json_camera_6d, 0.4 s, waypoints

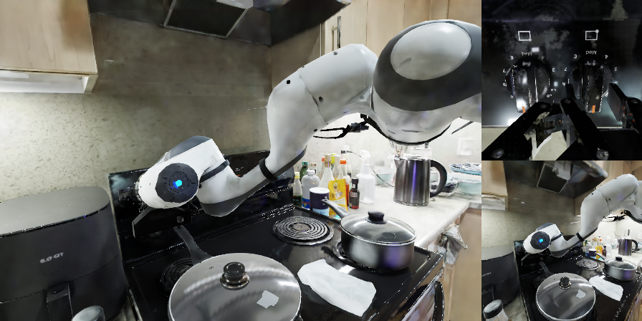R -289 90 683, -54 15 83, -82 13 -55, 38. Camera 409, -6 -98 -17
{"arm": {"position": [-0.289, 0.090, 0.683], "rotation": [0.187, 0.981, -0.052, -0.823, 0.128, -0.553], "gripper": 0.038}}

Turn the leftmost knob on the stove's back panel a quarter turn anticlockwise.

{"arm": {"position": [-0.294, 0.094, 0.688], "rotation": [0.212, 0.975, -0.062, -0.814, 0.141, -0.564], "gripper": 0.038}}
